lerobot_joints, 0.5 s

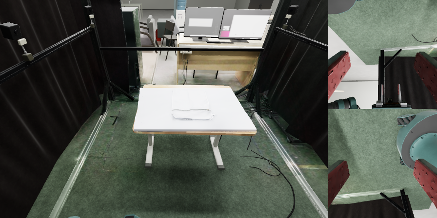R joints 116 -105 63 128 -3 -131 -55, 358 -278 96, 3 20 -98, -99 17 0, 62. L joints -88 -123 144 -125 9 111 -117, 371 21 105, -9 -61 -79, 99 -17 2, 61. Base. Head 0 38. Camera 304 2 714, 78 0 -62, 0 -100 0
{"right_j1.pos": 116.4, "right_j2.pos": -104.7, "right_j3.pos": 63.3, "right_j4.pos": 127.9, "right_j5.pos": -2.8, "right_j6.pos": -130.8, "right_j7.pos": -54.7, "right_grip.pos": 72, "left_j1.pos": -88.3, "left_j2.pos": -123.2, "left_j3.pos": 143.8, "left_j4.pos": -124.6, "left_j5.pos": 8.6, "left_j6.pos": 111.3, "left_j7.pos": -117.0, "left_grip.pos": 71, "forward.pos": 0.0, "left.pos": 0.0, "turn_left.pos": 0.0, "pan.pos": 0.0, "tilt.pos": 38.2}

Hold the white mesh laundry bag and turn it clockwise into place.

{"right_j1.pos": 116.4, "right_j2.pos": -104.7, "right_j3.pos": 63.4, "right_j4.pos": 127.9, "right_j5.pos": -2.8, "right_j6.pos": -130.8, "right_j7.pos": -54.7, "right_grip.pos": 70, "left_j1.pos": -88.2, "left_j2.pos": -123.2, "left_j3.pos": 143.7, "left_j4.pos": -124.6, "left_j5.pos": 8.6, "left_j6.pos": 111.3, "left_j7.pos": -117.0, "left_grip.pos": 69, "forward.pos": 10.6, "left.pos": -1.3, "turn_left.pos": 0.0, "pan.pos": 0.0, "tilt.pos": 38.2}
